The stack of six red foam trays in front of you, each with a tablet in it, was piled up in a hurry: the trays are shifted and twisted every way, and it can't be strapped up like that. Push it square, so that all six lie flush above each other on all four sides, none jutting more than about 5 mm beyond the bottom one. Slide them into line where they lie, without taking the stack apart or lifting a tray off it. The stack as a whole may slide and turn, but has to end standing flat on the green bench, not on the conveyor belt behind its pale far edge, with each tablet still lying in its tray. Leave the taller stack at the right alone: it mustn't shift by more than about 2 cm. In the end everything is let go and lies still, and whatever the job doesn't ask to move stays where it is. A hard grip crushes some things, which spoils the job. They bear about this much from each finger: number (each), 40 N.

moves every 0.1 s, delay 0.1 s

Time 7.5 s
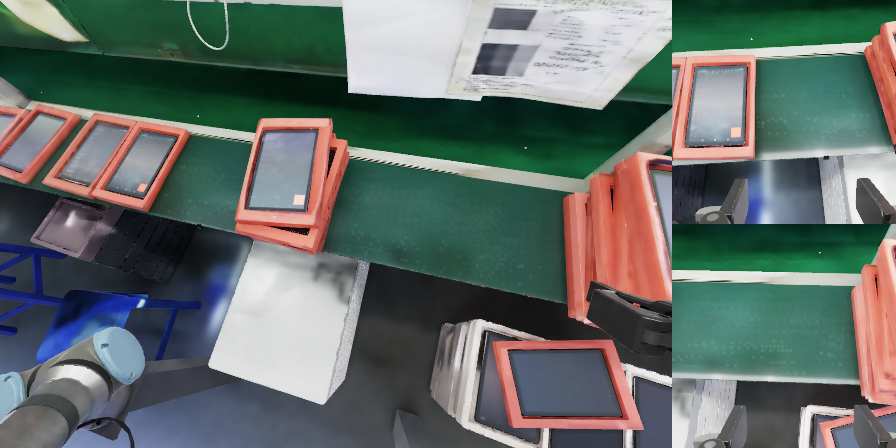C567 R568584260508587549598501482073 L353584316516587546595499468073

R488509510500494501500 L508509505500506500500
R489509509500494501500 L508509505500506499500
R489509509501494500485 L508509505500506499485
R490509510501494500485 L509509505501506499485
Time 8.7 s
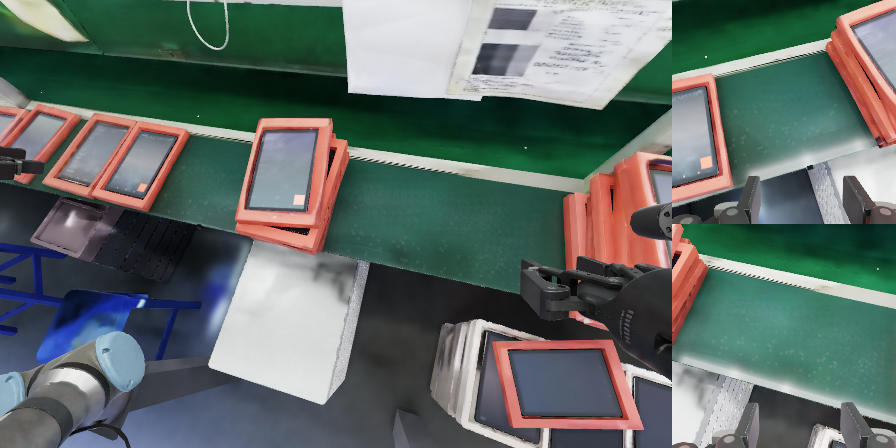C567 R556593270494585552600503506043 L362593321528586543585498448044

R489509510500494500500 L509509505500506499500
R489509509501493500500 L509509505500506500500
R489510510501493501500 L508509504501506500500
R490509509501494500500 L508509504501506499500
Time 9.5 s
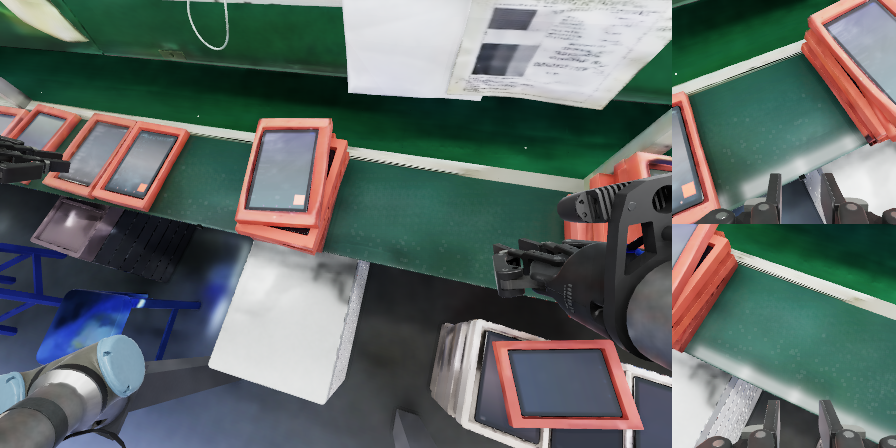C567 R549599277486585551598503521029 L368599324535585539577497436029

R489509510501493500500 L509509505501507499500
R489509509501494501500 L509509505501507499500
R490509509500494500500 L509509504501506499500
R489509509500494500485 L508509504500505500485
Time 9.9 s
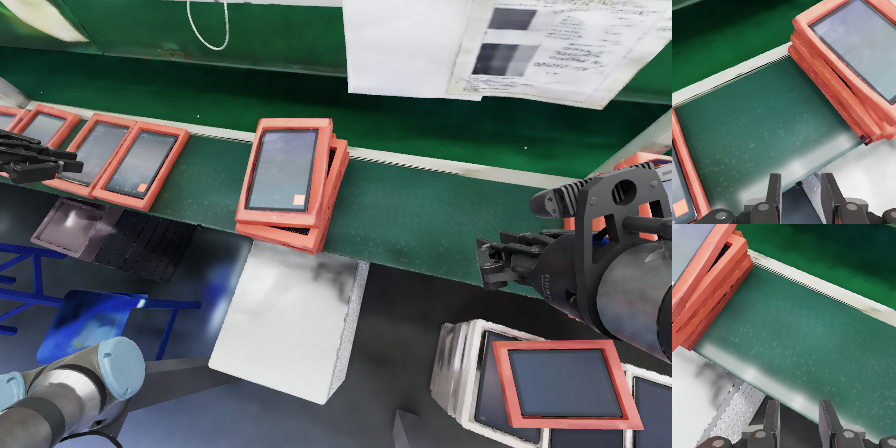C567 R545602281481584551596503529029 L371602326539584537571498430029

R489509509500494500485 L509509504500506499485
R488509510501494500486 L509509505500506499487
R489510509501493501500 L509509505501506499500
R489510510501493500500 L509509505501506500500
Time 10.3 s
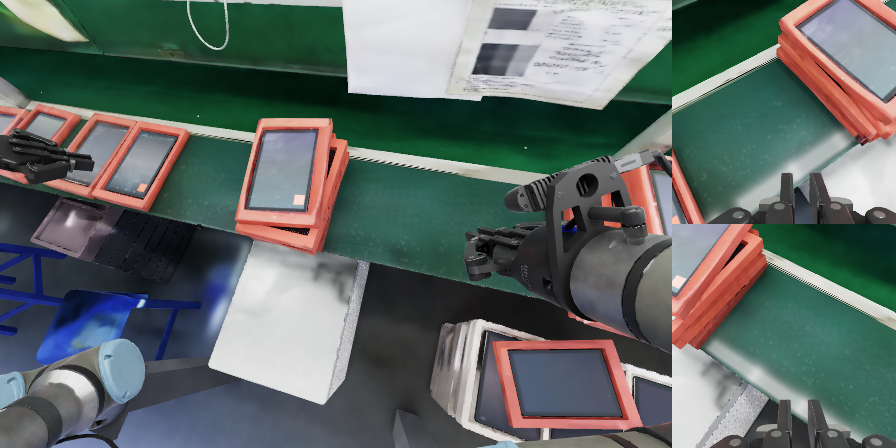C567 R541605284478584550593503536014 L374605328542584534566497425014

R489509509500493501500 L509509505501507500500
R489509509500494500500 L509509504500506500500
R489509509500494500485 L508509504500506499486
R490507510501494500485 L508508504501506499486
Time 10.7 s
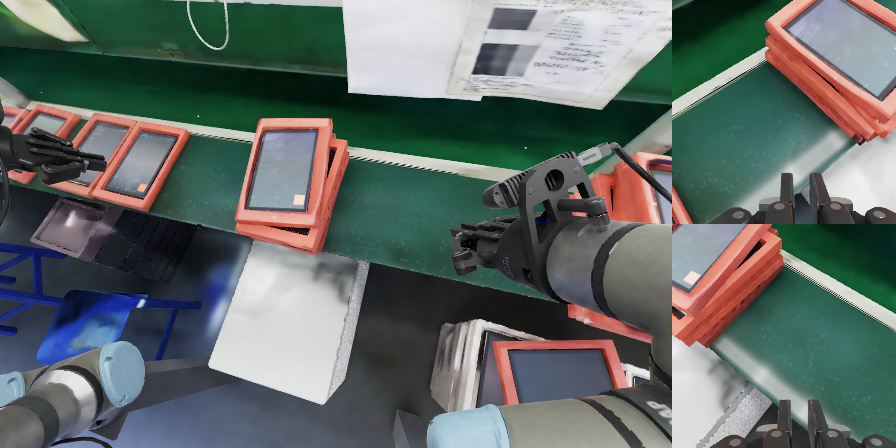C567 R537608287473583549590503544013 L377609329545584531560497420013

R489508510501494501487 L508509505501506499487
R489508510501494501500 L509509505501506499500
R489508510501494500500 L509509505500506499500
R489509509500493500500 L509509504500506499500
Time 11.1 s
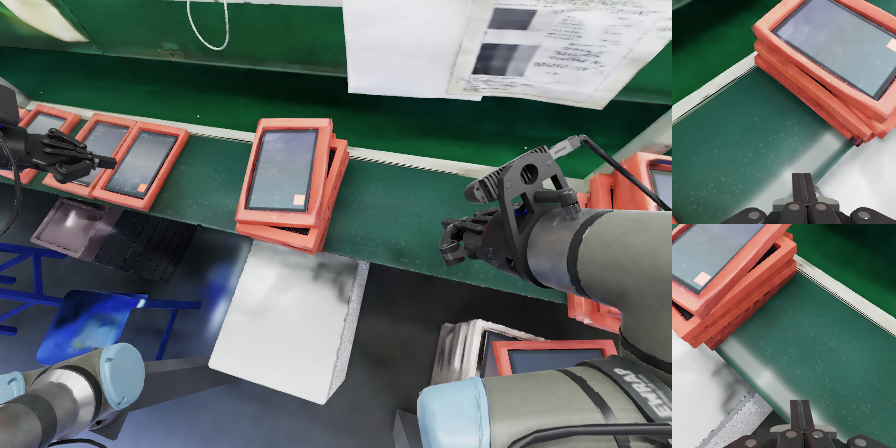C567 R533611291469583547586503550000 L380612331549583528554497416000

R489508509501493500500 L509509504500506500500
R489508510501494501500 L509508505501506500500
R490508510501494500500 L509508505501506500500
R488510509500494500500 L508507505501506499500
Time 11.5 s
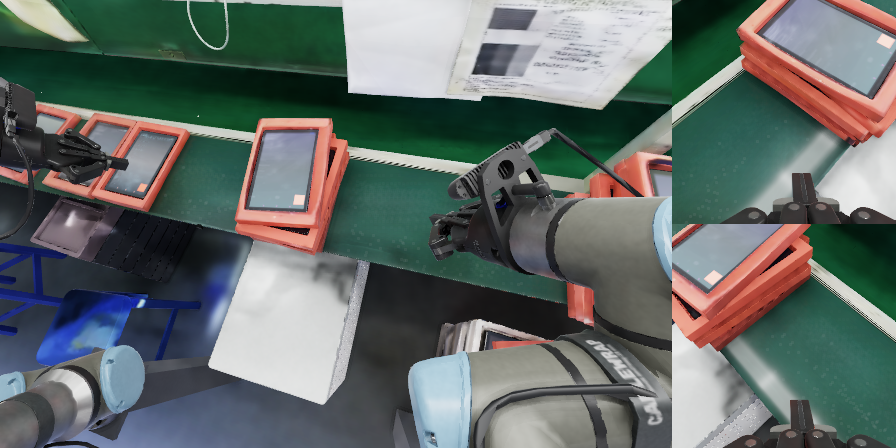C567 R529614294465582545582503557000 L383615332551582525547497412000

R489508509501493500500 L508508505501506499500
R488507510501494501500 L508508506501506499500
R489507510501493501500 L509508505501506500500
R490507510501494500500 L509507505500506500500
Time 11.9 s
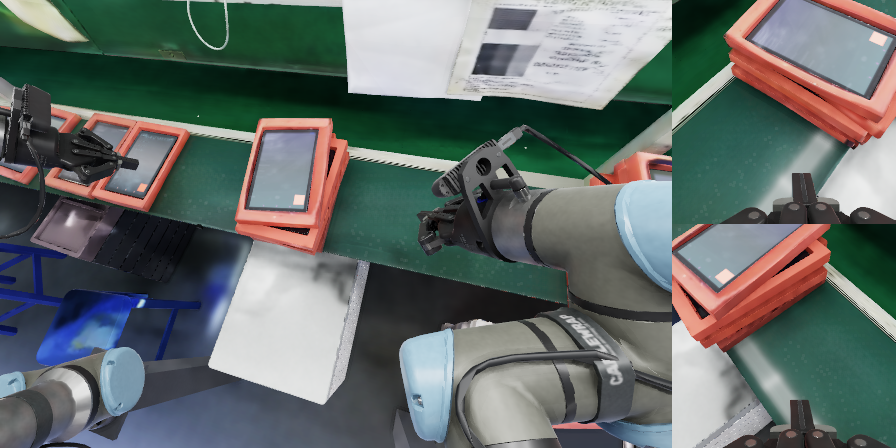C567 R526617297461582543577503564000 L386618334553582522541497409000

R489508510501494500500 L509507505501506499500
R489508510501494500500 L508508505501506499500
R488508510501493501500 L509509505501506499500
R489507510501493500500 L509509504500506500500
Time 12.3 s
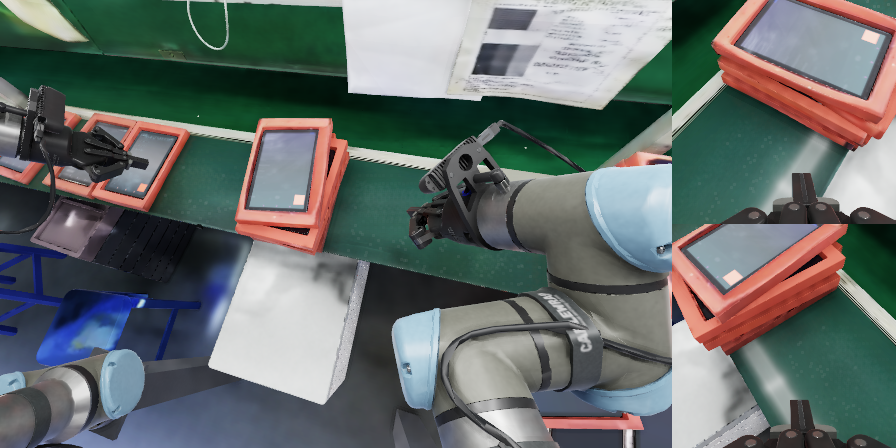C567 R522620301458581541572502570000 L389621335556581518534498406000

R489508510500494500500 L509508505500506499500
R489508510500494500500 L508508505501507499500
R489508509501494501500 L508508505501506499500
R489507510501494501500 L508507505501506500500
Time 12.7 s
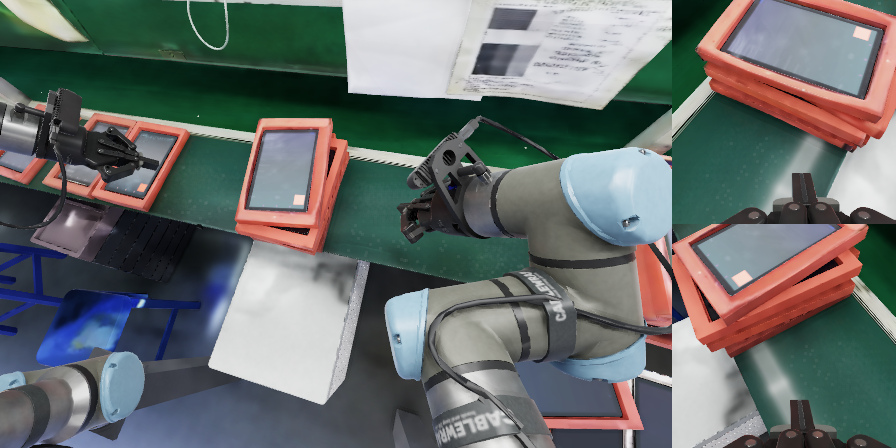C567 R518623304455581538566502575000 L392625337558580514526498404000

R488507510501494500500 L509507505501506500500
R488508510501493500500 L509508505501506500500
R488508509501493500500 L509508505501506499500
R489508510501493501500 L508508505500506499500
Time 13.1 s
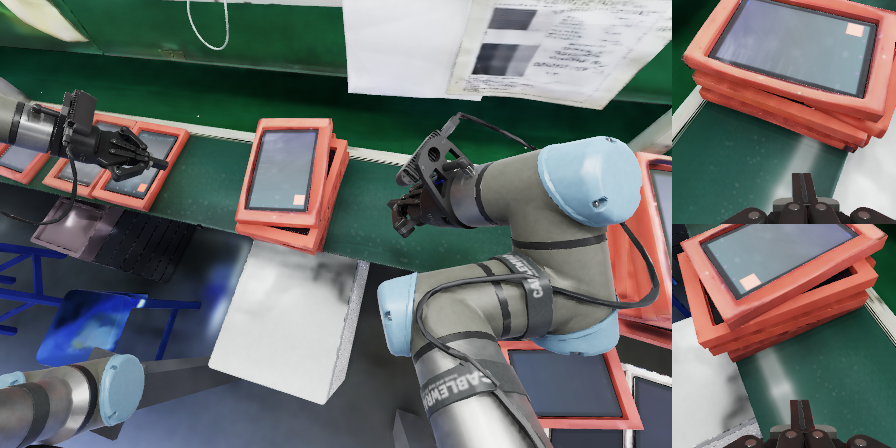C567 R515626307452580535561501579000 L395627338559580511520499402000

R490507510501494500500 L508507505500506499500
R490507509501494500500 L508507504500505500500
R493505506500496500500 L506505503501504500500
R493505506500497501500 L505504503501504500500
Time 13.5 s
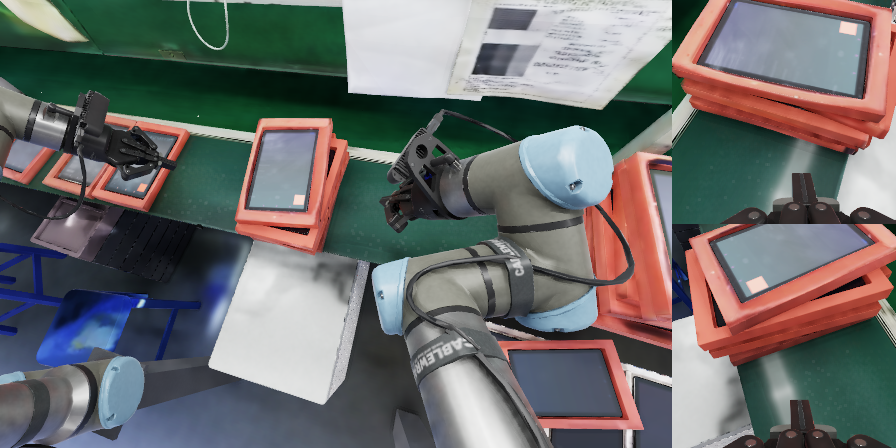C567 R511629311449580532554501584000 L398630340560580507513499401000

R493505505500497501500 L504504503501504499500
R493505507501496500500 L506505504500504499500
R493504506501496500500 L505505503500503499500
R494504505500496500500 L505504503500503500500
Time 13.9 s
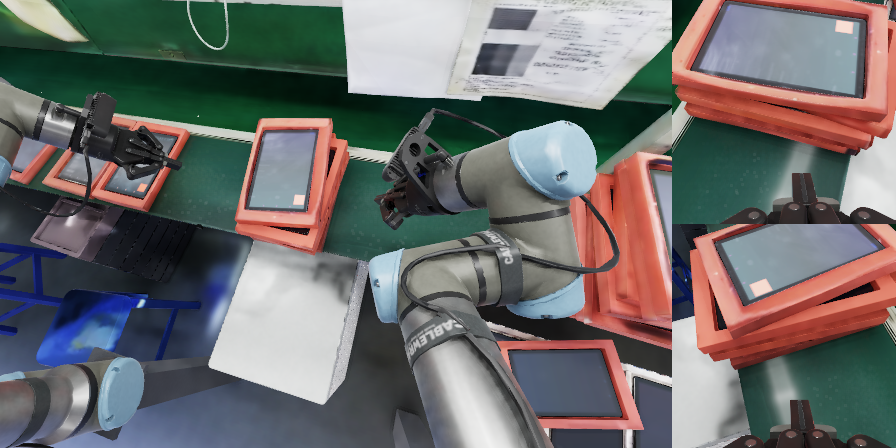C567 R509631312447579530550500586000 L399632341561579504508499400000

R494503504 L504503502
R495503504500497500500 L504503503501503500500
R496503504 L503503502
R496503504501497500500 L503503502500503500500
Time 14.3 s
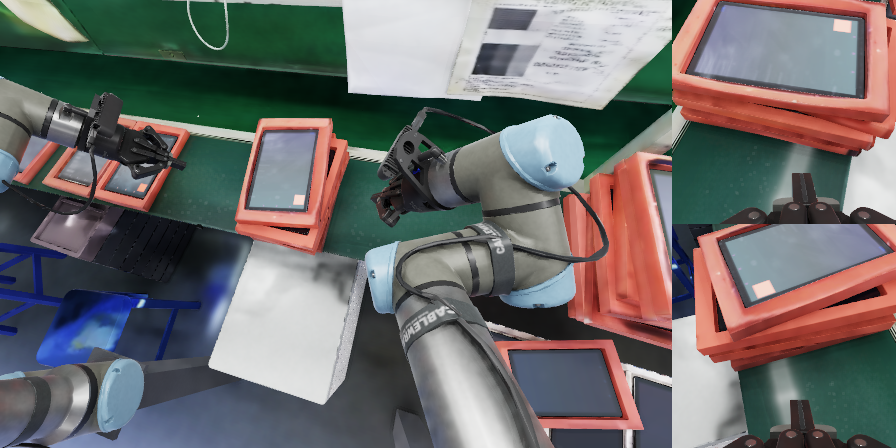C567 R507632314446579528547501588000 L400633342561579503505500400000

R496502504 L503502502
R496502503 L503502502
R496502503500499500500 L502502501501501500500
R497502503 L502502501
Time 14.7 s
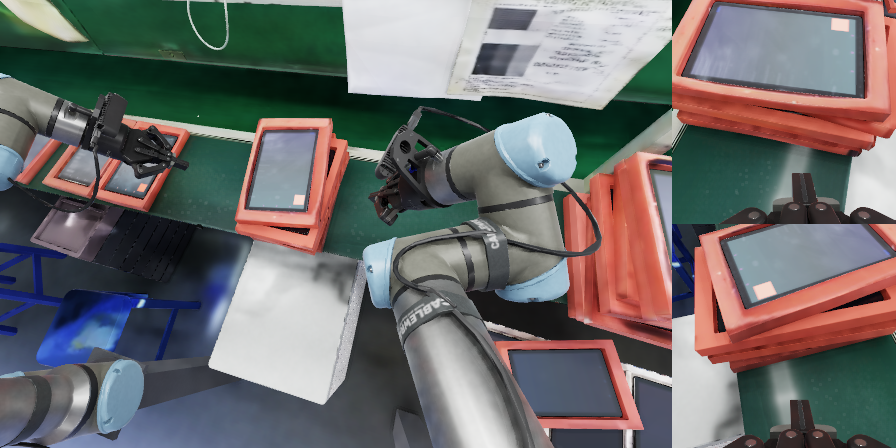C567 R506633315446579528546500589000 L401634342561579502504499400000

R497502503500498500500 L502502501501502500500
R497501502 L502502501
R497501502 L502502501
R498501502500499500500 L502501501500501499500
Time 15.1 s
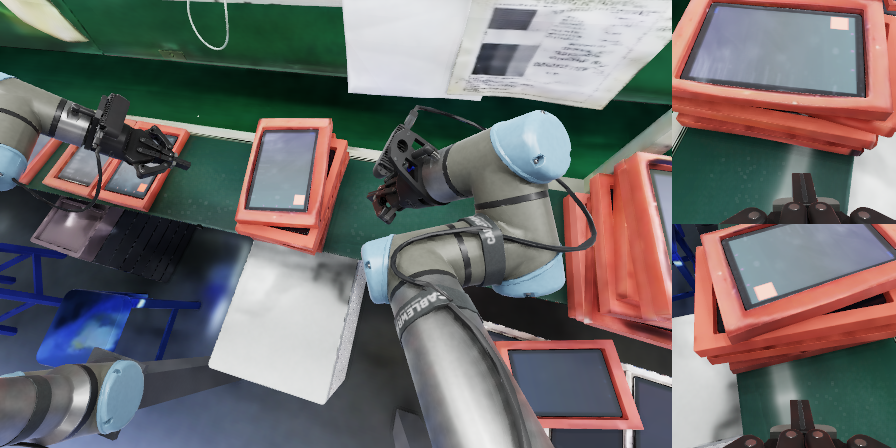C567 R505633315445579527545500590000 L402635342561579501502500400000

R498502502 L502501501
R498502502500498501500 L502501501500502500500
R498502502 L501501501
R497501502 L502501501
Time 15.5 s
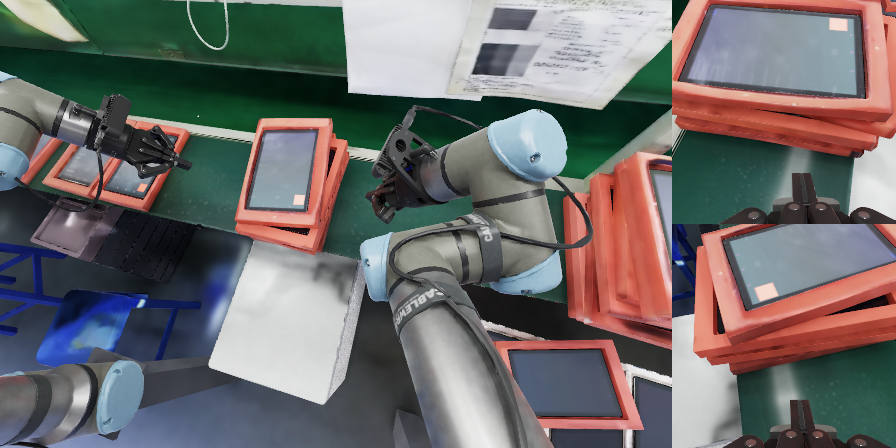C567 R505634316444579526543500590000 L402635343561579500500500400000

R498501502500499500500 L502502501
R498501502 L502502502500501499500
R498501502 L501501501
hold
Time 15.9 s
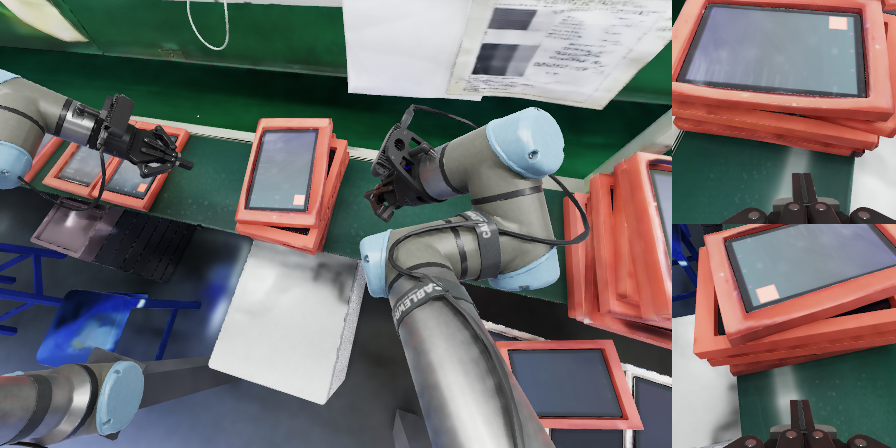C567 R504634316444579526542500591000 L403636343562579499499500400000

hold
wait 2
R496504504501498500500 L503504500500501500500
R494507507501496500500 L506508499
R491510510500495500500 L509512499
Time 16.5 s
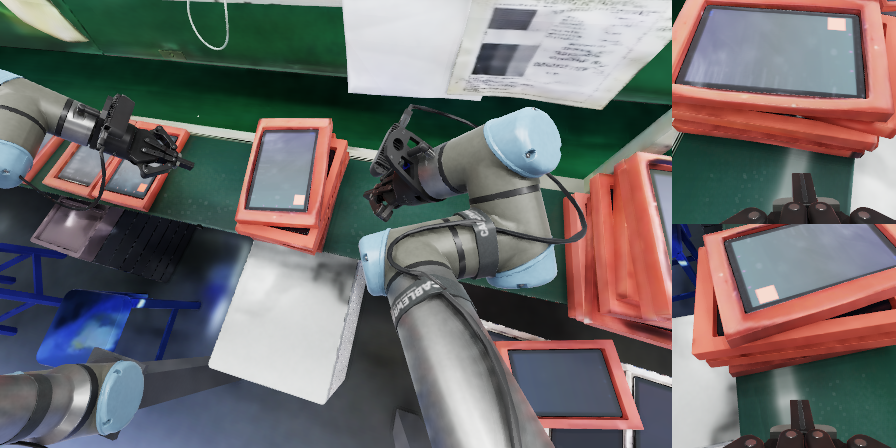C567 R503635318444579525540500592000 L404637343562579499499500400000

R494507508500496500500 L507510498500501500500
R493508507500497500500 L507509498
R493508507500496500500 L508510498500502500500
R491510510500496500500 L510512497
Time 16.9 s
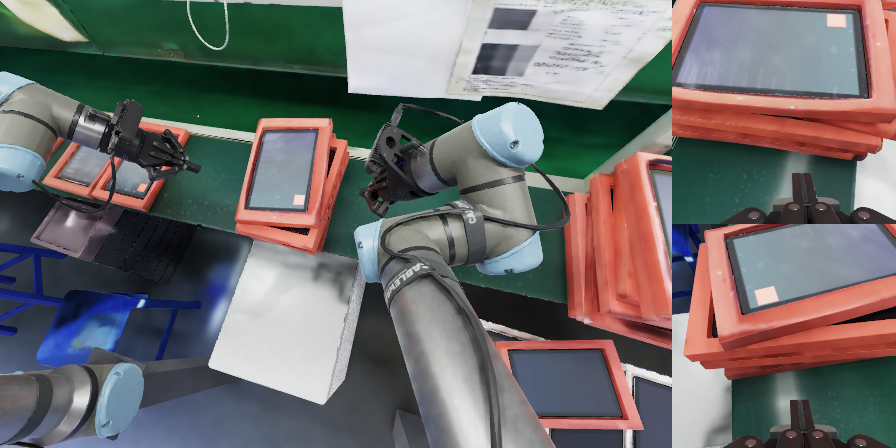C567 R500638321442579522536500593000 L406640342562579499498500400000

R493507507500497500500 L507510498
R493508507500497500500 L507509498500501500500
R492508507500496500500 L508510498
R490510509500495500500 L511511497500502500500
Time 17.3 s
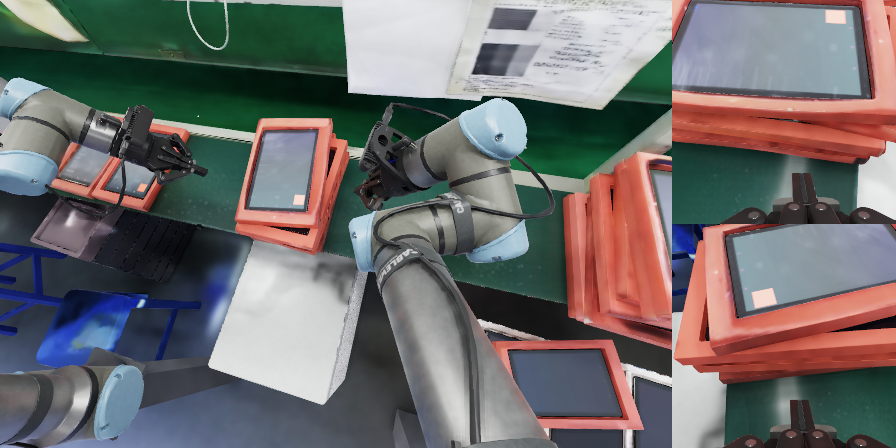C567 R498641324441579520532500595000 L409643342562579498496500400000

R492507506500497500500 L508509498
R492507506500497500500 L508509498
R492508507499496500500 L509509498500501500500
R490510509500495500500 L511511497
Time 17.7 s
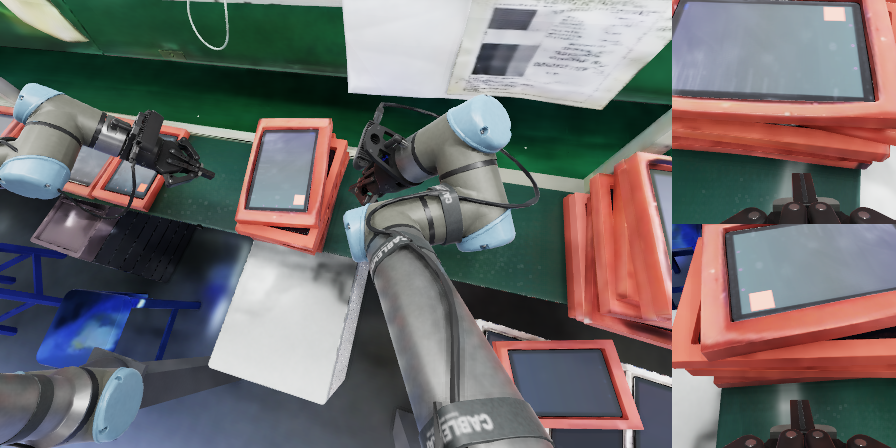C567 R495644326441579517527500596000 L412646341562579497495500400000

R492507506500496500500 L509508498
R492507505500497500500 L508509498499501500500
R491507506500496500500 L509509498
R489509508500496500500 L511510498500502500500
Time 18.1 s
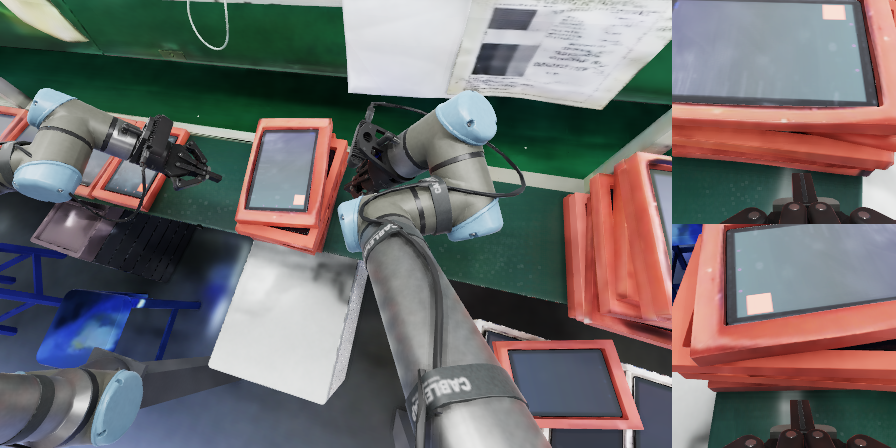C567 R492647329440579514523500597000 L415649340562579496493500400000

R491507506500497500500 L509507499
R491506504499497500500 L509507498
R492506503499497500500 L508506498
R491506504500497500500 L509506498499501500500
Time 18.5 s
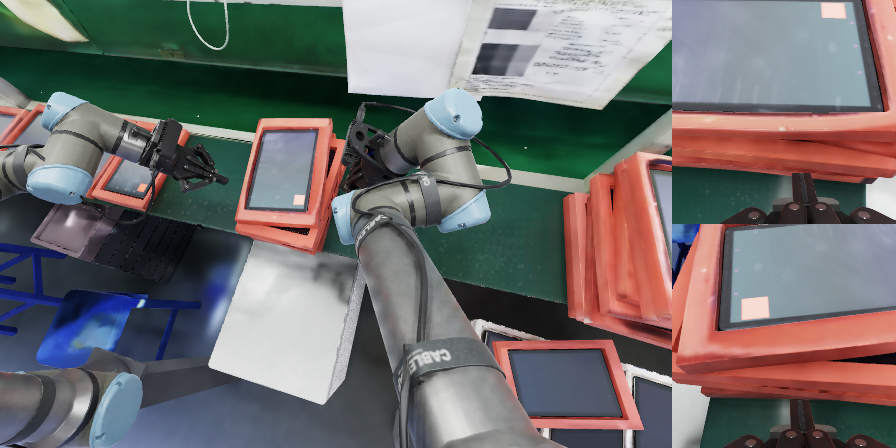C567 R489649331439579512519500598000 L418651340562579496492500400000

R492506504500497500500 L508506498
R492505504 L508505499
R495503502 L505503499
R495503501500498500500 L505503499500501500500
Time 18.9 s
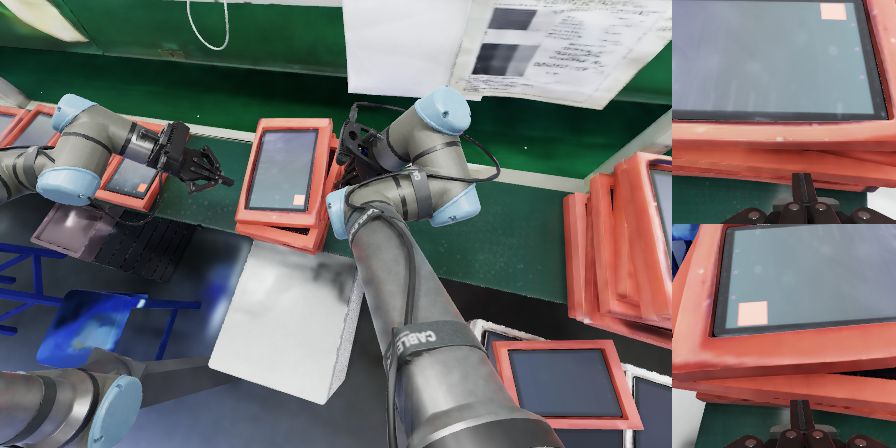C567 R486651332439579510516500599000 L420653340562579495492500400000

R495502501 L505503499
R494503501 L507504499
R495503501500499500500 L506502500
R495502502 L505502499
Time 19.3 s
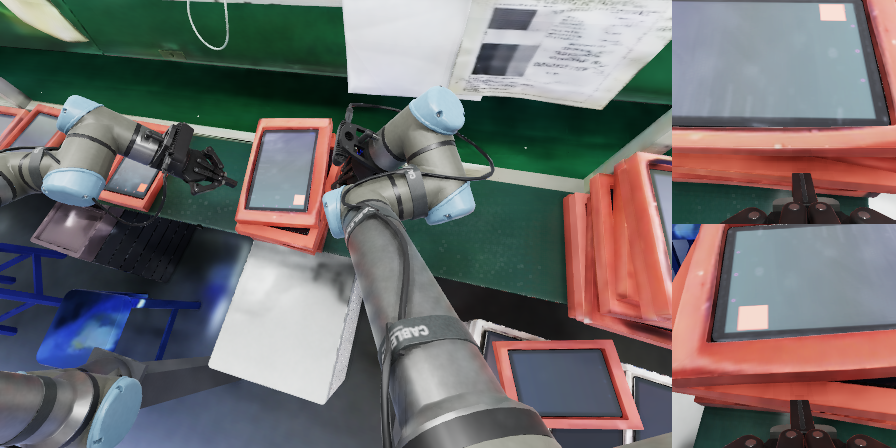C567 R484652332439579509514500599000 L422654339562579494491500400000

R495502501500498500500 L504502499500501500500
R496502500 L504502500
R496502500 L504503499
R497502501500499500500 L504502500
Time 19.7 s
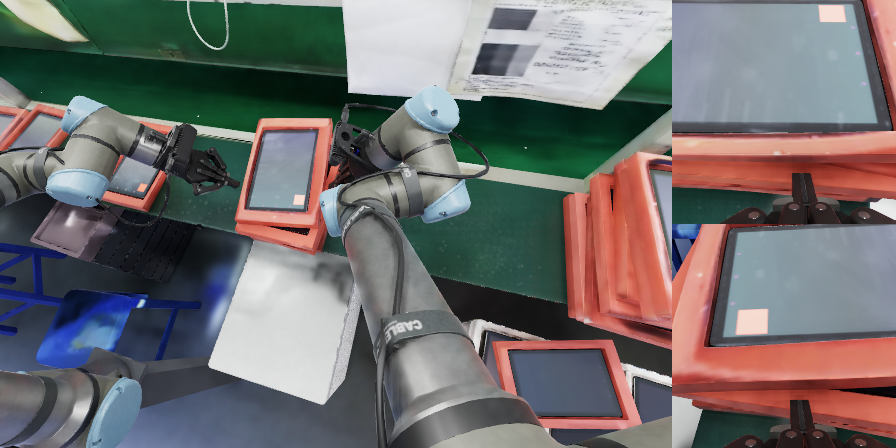C567 R483652333439579508512500599000 L423654339561579494490500400000

R497501501 L503502500
R497502501 L503502499
R497501500500499500500 L503501499
R498501500 L502501499
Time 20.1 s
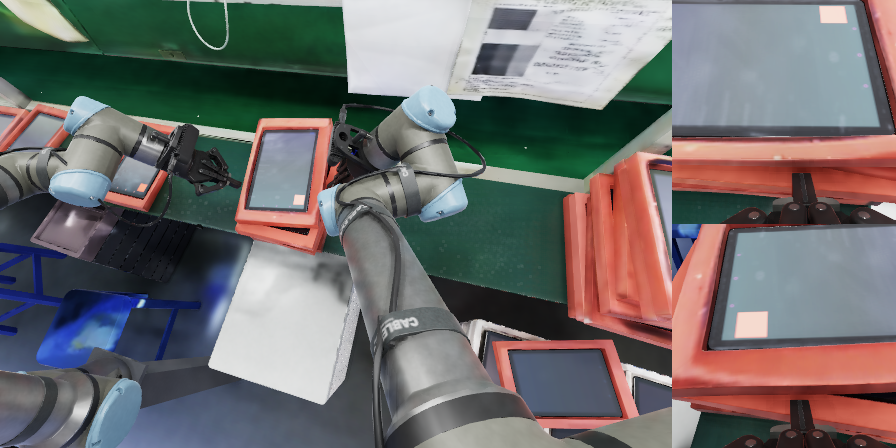C567 R481653333439579507511500599000 L424655339561579494490500400000

R498501500 L502501499
R498501500 L503502499
R497501500 L504502499
R497501500 L504502499
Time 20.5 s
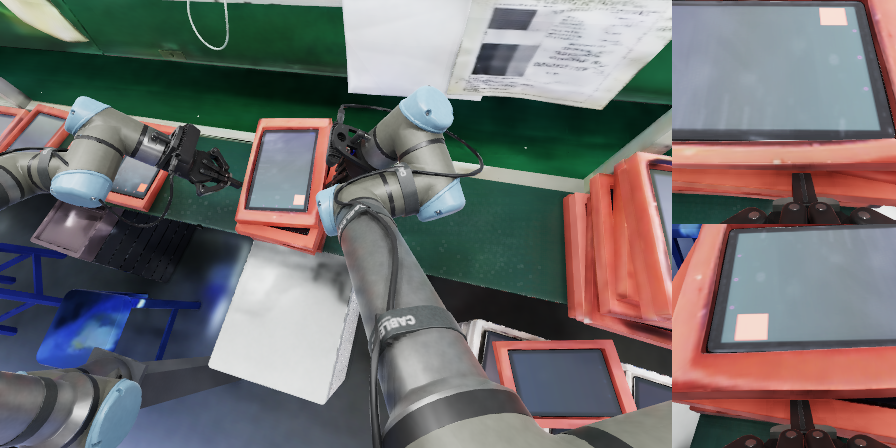C567 R481653333439579507511500599000 L425655339561579494490500400000

R497501500 L503501500
R498501500 L502501500
R498500500 L502500500
L502500499
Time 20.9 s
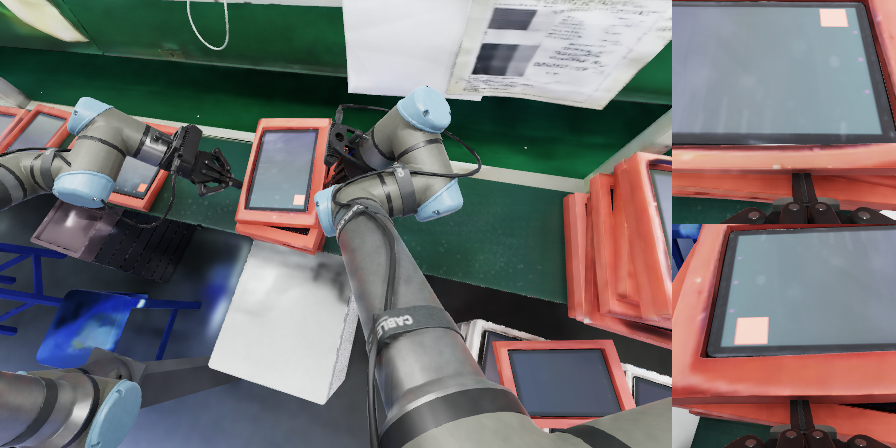C567 R480653333439579507511500599000 L426655339561579494490500400000

L502500499
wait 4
R498500500 L501500500
R496499500 L501499499
R496498500
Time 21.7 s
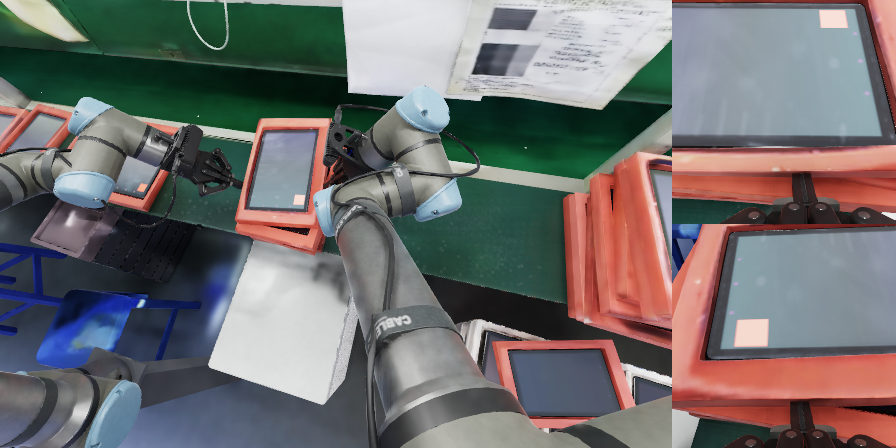C567 R480653333439579507511500599000 L426655339561579494490500400000

R496496500 L501498500
R497496498 L502498499500501500500
R497496497500501500500 L502498499500502500500
R498497492500502500500 L503499498500504500500
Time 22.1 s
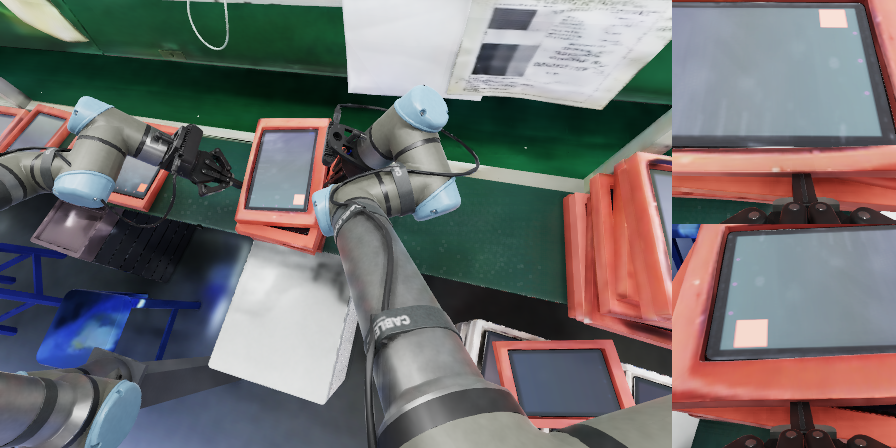C567 R479653333439579507511500599000 L426655339561579493490500401000

R498497488500504500500 L503499497500505499500
R498497486500504501500 L504499497500505499500
R498497487500505501500 L504499497500505499500
R497498491500503501500 L504499499500504500500
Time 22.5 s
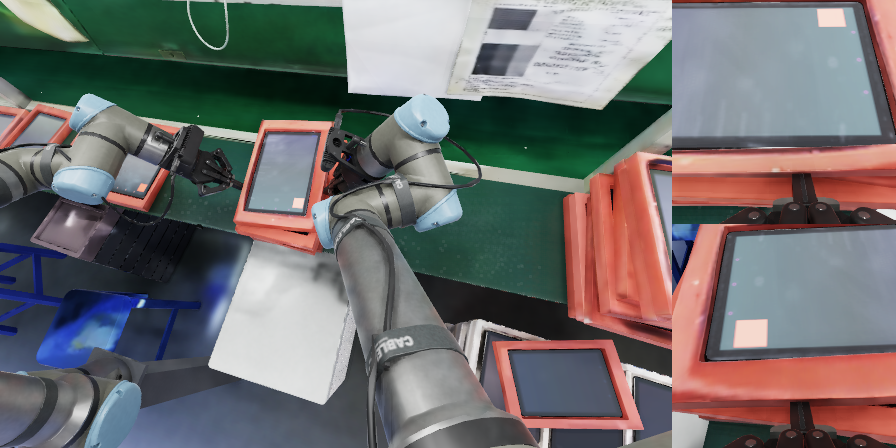C567 R480653329440579510517500599000 L426655338561579490484500401000

R497498492500503500500 L503500498500504500500
R497497492501502500500 L503499498500503500500
R497497490501503500500 L504499497500503499500
R498497494 L504499498
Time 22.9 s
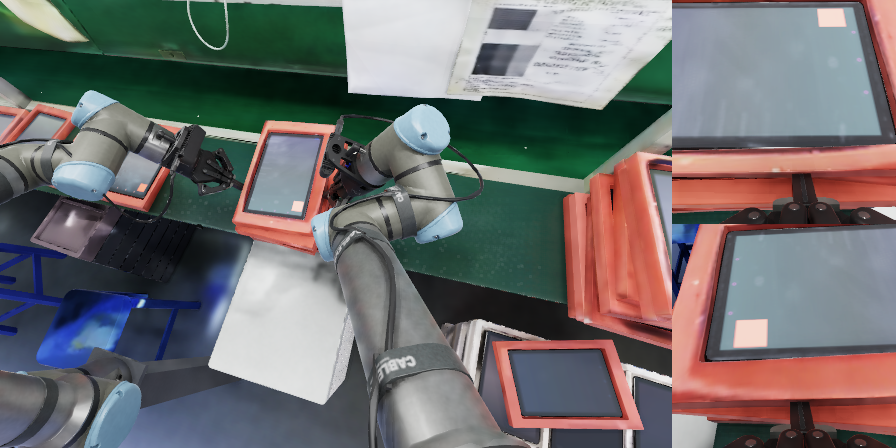C567 R480653327441579513521500598000 L427655337560579488480500402000

R497498494 L503500498500502499500
R497497494500501501500 L503499498500503500500
R497497493500502501500 L504499498500503500500
R498497494 L504499498500503500500
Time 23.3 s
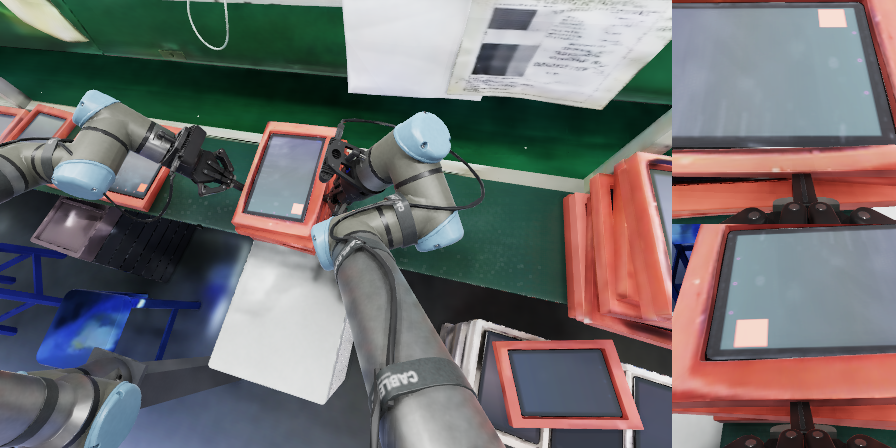C567 R480653325441579514524500597000 L427655337559579486477500403000

R497497495500501501500 L503500498
R497497495501501501500 L503500498
R497497495 L503500499499502499500
R497497495501501500500 L503500499
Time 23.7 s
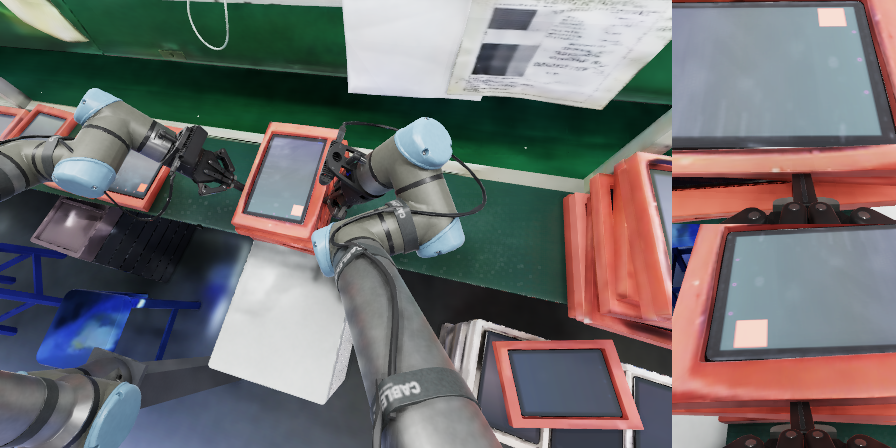C567 R480653324441579516526500597000 L427655337559579485476500403000

R497497496 L503499499
R497498496500501501500 L503499498500501500500
R497498496 L503499498
R497497495500501501500 L503499498500502500500
